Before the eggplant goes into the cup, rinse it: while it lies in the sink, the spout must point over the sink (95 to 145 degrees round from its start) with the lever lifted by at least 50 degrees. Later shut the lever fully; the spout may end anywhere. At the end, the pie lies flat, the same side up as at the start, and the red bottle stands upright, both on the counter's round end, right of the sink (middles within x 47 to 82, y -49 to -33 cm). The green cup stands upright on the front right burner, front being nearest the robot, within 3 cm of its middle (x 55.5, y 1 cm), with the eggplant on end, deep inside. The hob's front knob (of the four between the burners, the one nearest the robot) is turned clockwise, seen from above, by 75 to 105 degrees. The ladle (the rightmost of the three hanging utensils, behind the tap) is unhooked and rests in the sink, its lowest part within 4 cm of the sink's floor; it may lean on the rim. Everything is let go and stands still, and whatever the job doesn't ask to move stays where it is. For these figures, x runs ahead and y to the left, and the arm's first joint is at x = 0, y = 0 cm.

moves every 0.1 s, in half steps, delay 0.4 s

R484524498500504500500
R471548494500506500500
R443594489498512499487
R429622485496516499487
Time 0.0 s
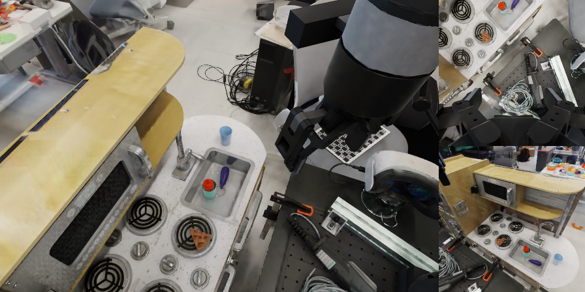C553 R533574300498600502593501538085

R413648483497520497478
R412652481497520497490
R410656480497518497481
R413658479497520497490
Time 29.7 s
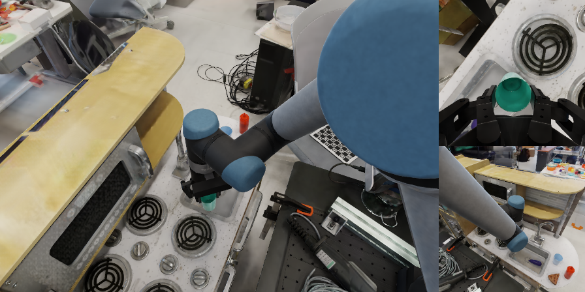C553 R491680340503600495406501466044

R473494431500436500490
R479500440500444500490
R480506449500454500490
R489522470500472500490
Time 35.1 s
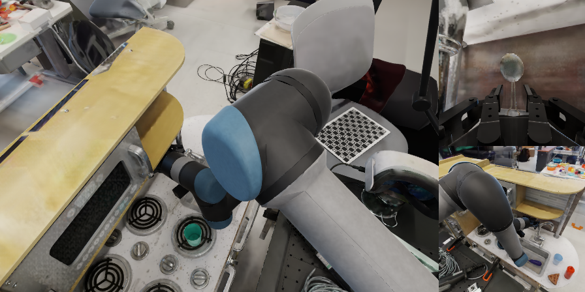C553 R447672376434539564431500428021

R507480498500500500492
R512484493
R522490487499500498492
R524492486
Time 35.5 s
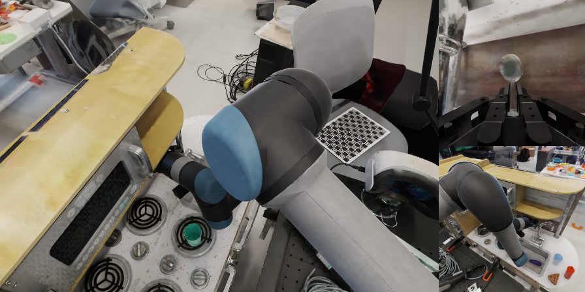C553 R447672376434539564431500428008

R517494492
R507494498
R499492502
R499494502
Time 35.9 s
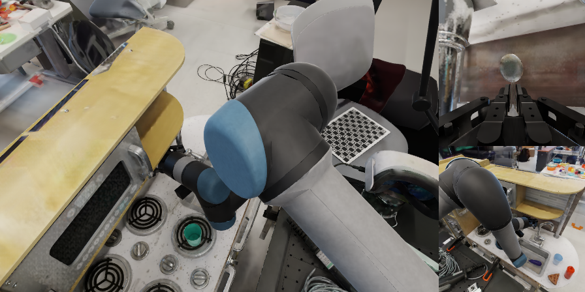C553 R450670374434540564431500428008

R499492502
R499494502
R499494502
hold
hold
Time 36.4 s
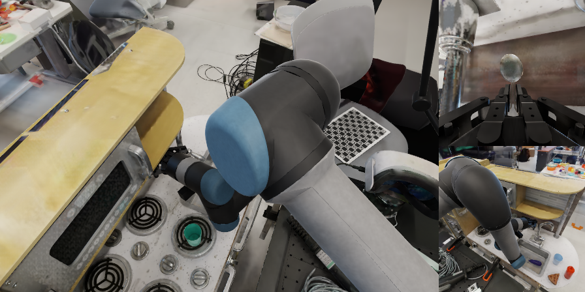C553 R452670374434540564431500428008

hold
hold
R500518492496506491492
R500536484491512481492
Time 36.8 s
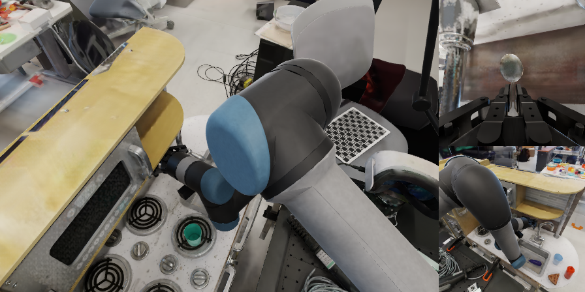C553 R451670374434540564431500428008

R503560472484522467492
R507572465480526457492
R527568460474520452492
R546554459465512451492
R571526465458498458492
R582510470454490463492
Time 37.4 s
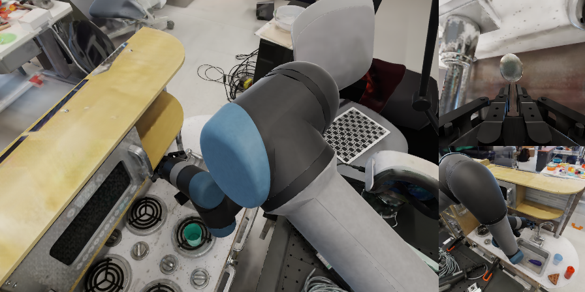C553 R452677371446553566425506434008

R590506474455478465492
R586512473460472464492
R581520474464464463492
R577524475466460464492
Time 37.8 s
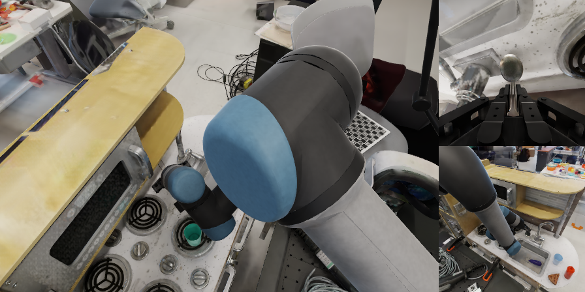C553 R461686364469579553425514436008

R573530476471452467492
R570532479475448469492
R564532484481440472492
R561530487483436473493
